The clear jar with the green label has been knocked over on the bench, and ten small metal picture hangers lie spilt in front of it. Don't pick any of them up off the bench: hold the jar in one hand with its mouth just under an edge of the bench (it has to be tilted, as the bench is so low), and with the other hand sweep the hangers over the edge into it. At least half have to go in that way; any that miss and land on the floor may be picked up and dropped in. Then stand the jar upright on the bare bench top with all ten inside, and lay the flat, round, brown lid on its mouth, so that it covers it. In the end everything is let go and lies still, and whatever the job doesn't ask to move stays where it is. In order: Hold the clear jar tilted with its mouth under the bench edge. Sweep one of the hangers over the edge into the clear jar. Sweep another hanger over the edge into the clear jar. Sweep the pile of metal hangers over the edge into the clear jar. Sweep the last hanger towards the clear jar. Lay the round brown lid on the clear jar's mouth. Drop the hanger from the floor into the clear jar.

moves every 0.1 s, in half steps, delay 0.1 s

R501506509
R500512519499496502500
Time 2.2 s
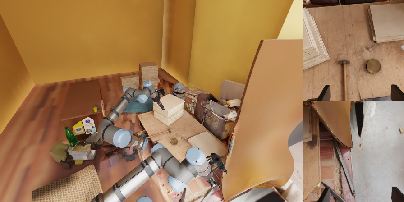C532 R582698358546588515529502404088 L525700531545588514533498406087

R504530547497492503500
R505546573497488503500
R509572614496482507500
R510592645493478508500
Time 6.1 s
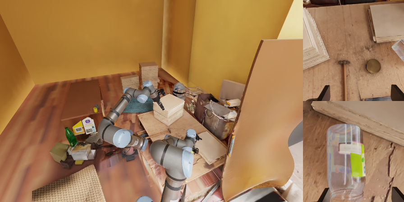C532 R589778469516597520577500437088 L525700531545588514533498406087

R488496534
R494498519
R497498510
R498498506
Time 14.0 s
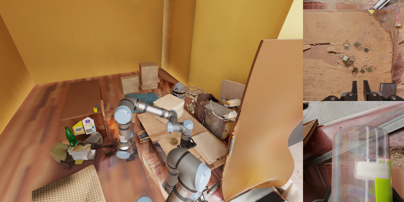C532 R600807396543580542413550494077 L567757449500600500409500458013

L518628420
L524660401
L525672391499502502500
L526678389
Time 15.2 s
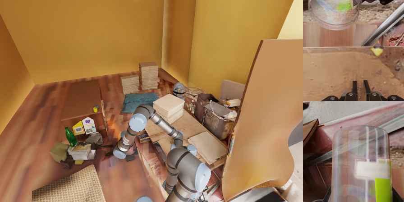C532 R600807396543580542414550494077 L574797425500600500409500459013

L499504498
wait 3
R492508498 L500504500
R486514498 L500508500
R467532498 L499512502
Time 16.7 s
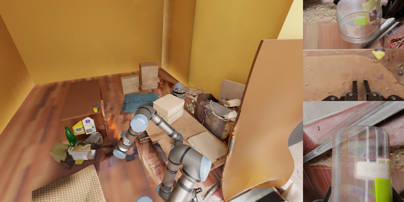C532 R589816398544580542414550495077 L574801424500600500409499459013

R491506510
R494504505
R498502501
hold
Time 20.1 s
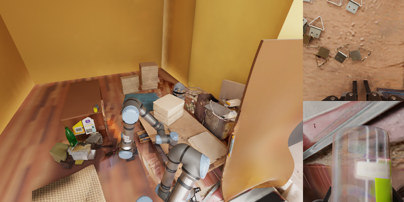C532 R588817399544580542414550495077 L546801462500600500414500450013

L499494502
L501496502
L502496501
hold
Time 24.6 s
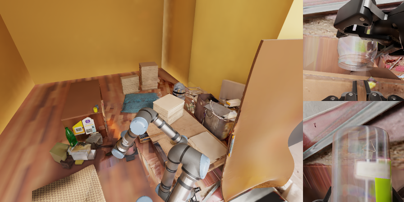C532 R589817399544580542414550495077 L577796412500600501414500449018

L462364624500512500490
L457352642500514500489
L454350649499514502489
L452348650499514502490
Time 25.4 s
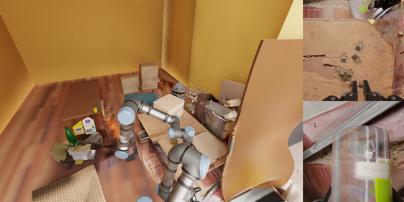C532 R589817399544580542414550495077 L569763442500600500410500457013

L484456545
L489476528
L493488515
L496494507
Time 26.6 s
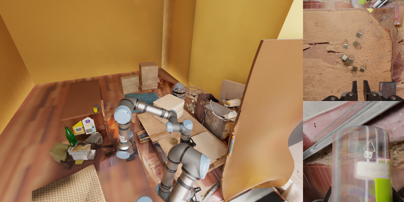C532 R589817399544580542414550495077 L566757450500600500409500459013

R526498510 L469572532500492500500
R520498508 L453610551500486500500
R515498507 L440642565500482500500
R509498505 L429666575500478500500
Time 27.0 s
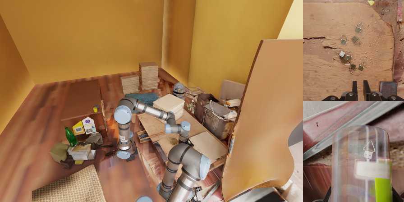C532 R592817400544580542413550495077 L562767455500600500410500456013

R506498502 L423680581500476500500
L429668575500478500500
L436654564500482500500
L457624539500486500500
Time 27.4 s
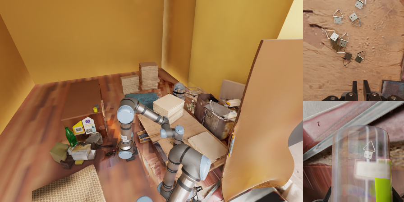C532 R592817401544580542414550495077 L554787464500600500415500448013

L476600516500492500500
L493572496
L505552483
L514534475
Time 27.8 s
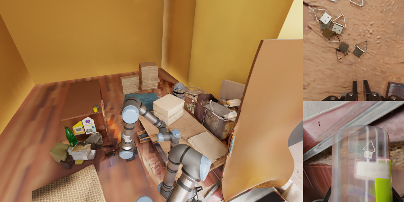C532 R592817401544580542414550495077 L551797466500600500417500445013

L518522470
L521512467
L524508463
L526504462
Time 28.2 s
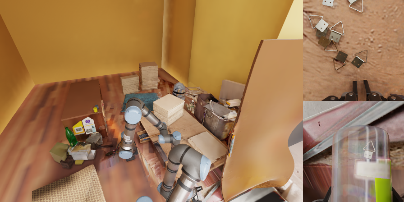C532 R592817401544580542414550495077 L553801462500600500417500445013

L527502460
L528502456
L529502454
L532502451
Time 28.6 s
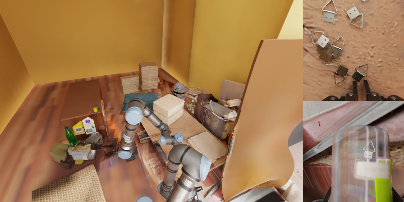C532 R592817401544580542414550495077 L556801458500600500417500445013

L532502449
L535502446
L536502444
L539502441
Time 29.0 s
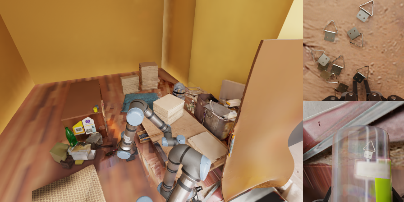C532 R592817401544580542414550495077 L560801452500600500417500445013

L540502439
L543502436
L544502432
L545502428
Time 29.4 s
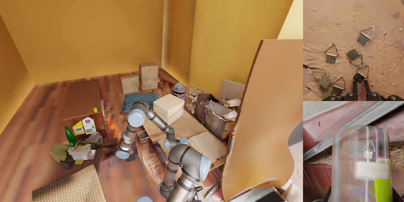C532 R592817401544580542414550495077 L564801446500600500417500445013

L548502425
L549502423
L551502422
L552502420
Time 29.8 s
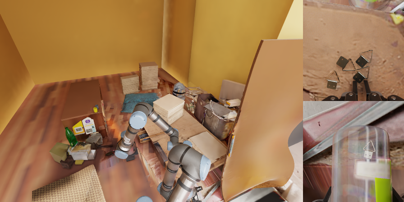C532 R592817401544580542414550495077 L571801436500600500417500445013

L552502418
L552502418
L552504418
L550504417
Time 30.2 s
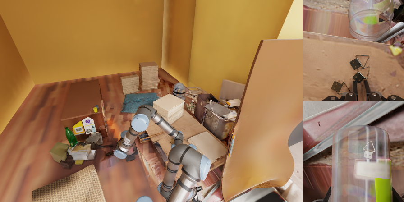C532 R592817401544580542414550495077 L577801428500600500417500445013

L550504417
L545502428
L538502436
L526492458
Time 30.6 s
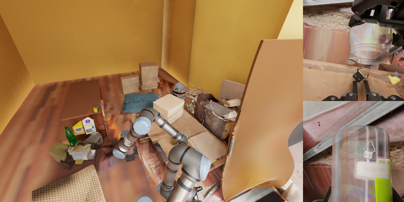C532 R592817401544580542414550495077 L583801418500600500417500445013

L514482475
L499458502500502500511
L489436524500504500511
L474404559500508500511
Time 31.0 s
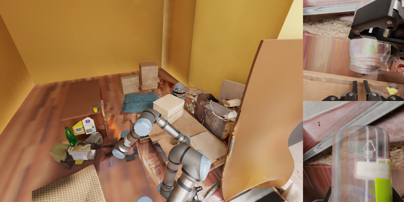C532 R592817401544580542414550495077 L585799415500600500417500445013

L460382590500512500511
L448366616500516500491
L439354632500518500489
L436350639500518500489
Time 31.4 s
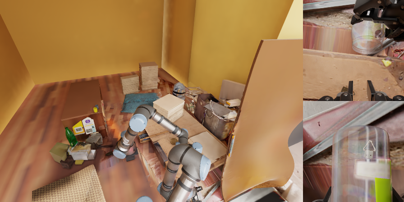C532 R592817401544580542414550495077 L580783426500600500414500449024

L434348641500518500489
L440364628500516500500
L444378615500516500500
L457406587500512500500
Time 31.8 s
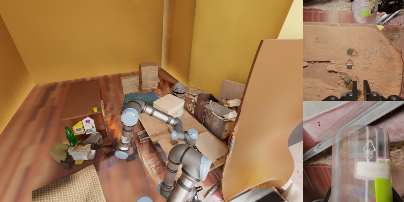C532 R592817401544580542414550495077 L574767441500600500411500455013

L467430565499510502500
L479456542
L487476523
L493488510
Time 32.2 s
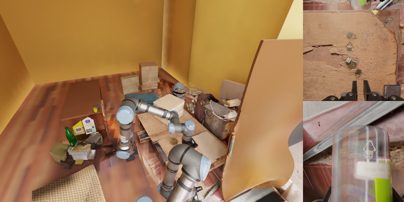C532 R592817401544580542414550495077 L569757450500600500409500459013

L497494503
L499496502
hold
hold
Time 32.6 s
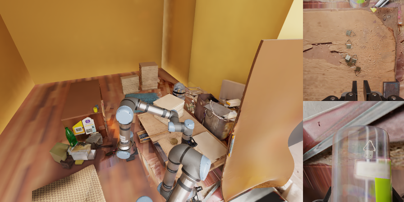C532 R592817401544580542414550495077 L569757451499600500408499460013

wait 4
R505500504 L495510503501496498500
R511500505 L491520508501492498500
R528500513 L479550521501480498500
R540500519 L467578534500472500500
R542498519 L449618551500456500500
R540498519 L434650566500446500500
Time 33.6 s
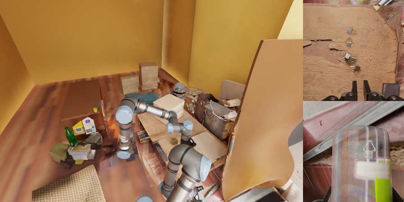C532 R595817402544580542414550495077 L566763454500600500412500452013

R528498513 L425670575500436500500
R519498508 L417682581500432500500
R510498503 L426668571500438500500
R506498502 L435652562499446502500
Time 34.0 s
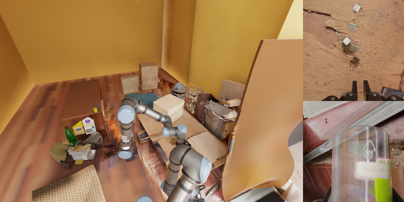C532 R599817404544580542413550495077 L558783463500600500428500431013

L460622536499462502500
L483598516499476502500
L502570499500486500500
L514550488500492500500
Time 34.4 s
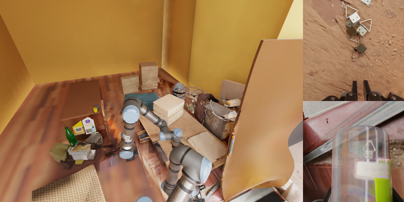C532 R599817404544580542414550495077 L554797467500600500439500421013

L522532482
L526520477
L532512476
L533508475
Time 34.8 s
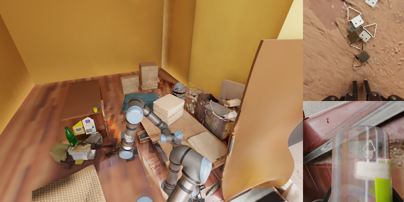C532 R599817404544580542414550495077 L557800465500600500440500420013

L536504471
L537504469
L539504468
L542504467
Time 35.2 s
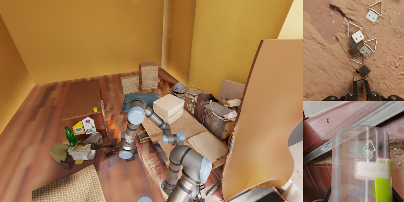C532 R599817404544580542414550495077 L561801462501600500441500420013

L545504463499508502500
L545504462499514502500
L546504458499530502500
L548504454499544502500
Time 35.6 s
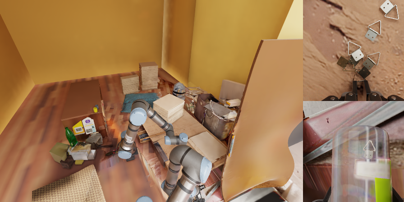C532 R599817404544580542414550495077 L567801457500600500438500422013

L547504449500560500500
L544504445502572501500
L542504440502574501500
L537504434502574501500
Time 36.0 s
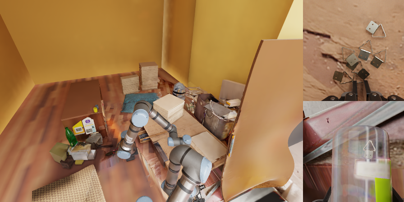C532 R599817404544580542414550495077 L573800451500600500420500440013

L535504427501556502500
L534504423499540502500
L534504416499524502500
L533506412499514502500
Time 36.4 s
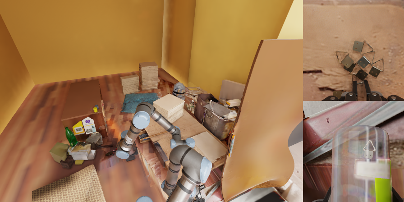C532 R599817404544580542414550495077 L577800444500600500409500458013

L534506410500508500500
L533506407
L533506407
L533506407
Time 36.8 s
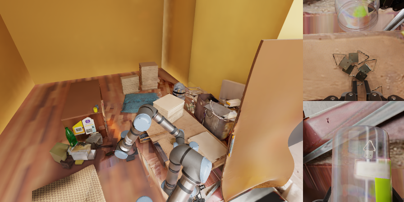C532 R599817404544580542414550495077 L582800432501600500407501462013

L533506407
L532506409
L527506420
L523506432
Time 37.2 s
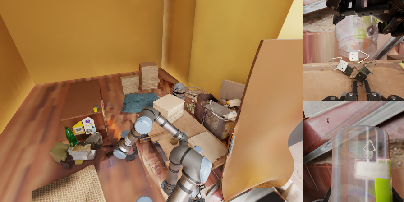C532 R599817404544580542414550495077 L587800421501600500407501462013

L514496454
L506486473
L496460501499500502511
L484438524499498502511
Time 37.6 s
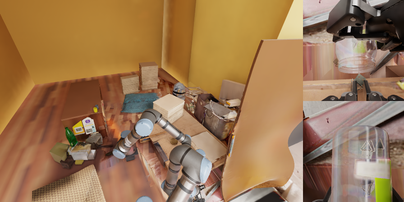C532 R599817404544580542414550495077 L588800416500600500407500462013

L469406560500498500511
L457382592500498500511
L443366617500498500490
L436354633502498501489
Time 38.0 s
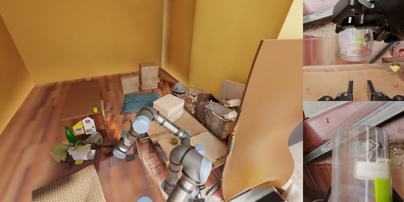C532 R599817404544580542414550495077 L585787424500600500408500462024

L433350638502496501489
L429350642
L435366629
L441380616
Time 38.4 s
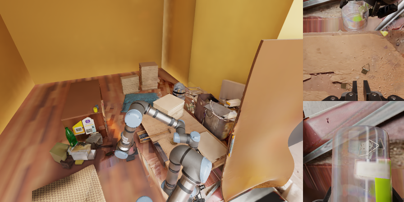C532 R599817404544580542414550495077 L578769440500600500408500460013

L454410588
L465432567
L476458543
L485476527
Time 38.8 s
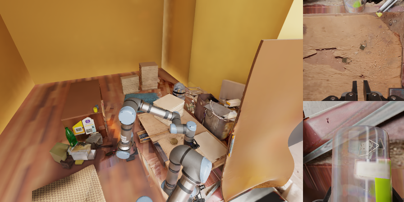C532 R599817404544580542414550495077 L573758450500600500408500460013

L491490514
L494496506
L497500503
hold
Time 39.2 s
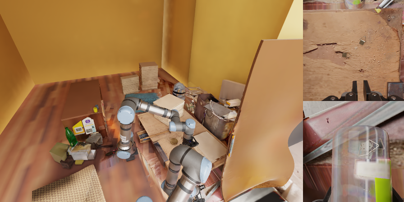C532 R599817404544580542414550495077 L572756452500600500408500460013

hold
L501504498
L501504498
hold
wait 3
